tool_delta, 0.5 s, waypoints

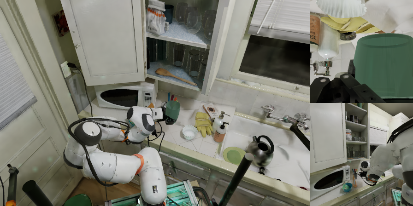R 114 993 928, 74 52 42, -50 0 87, 71. Camera 1193, 0 68 73, 100 0 0

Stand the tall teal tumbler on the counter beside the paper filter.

R607483576503495502460
